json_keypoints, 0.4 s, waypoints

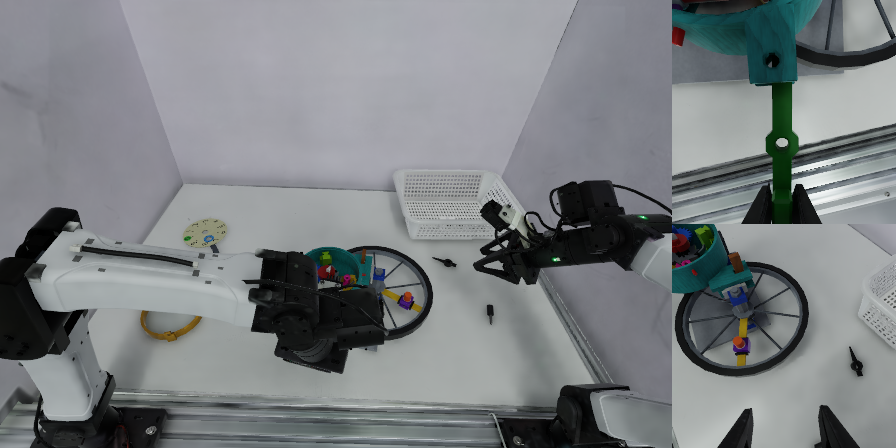R 256 -281 210, 42 61 -67, 82 -57 0, 44. L 90 28 152, 33 -10 -94, -24 -97 2, 10. Camera -174 11 666, 75 0 -66, 2 -100 2
{"right": {"points": [204.8, -354.8, 290.4, 229.5, -263.4, 210.2, 281.9, -299.4, 210.5]}, "left": {"points": [50.6, 39.5, 264.5, 86.2, 13.7, 151.9, 93.3, 42.4, 151.4]}}

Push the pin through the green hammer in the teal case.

{"right": {"points": [204.8, -354.8, 290.6, 229.9, -263.6, 210.4, 281.6, -299.2, 210.7]}, "left": {"points": [22.6, 53.6, 268.0, 46.1, 36.2, 151.2, 51.4, 55.5, 151.1]}}
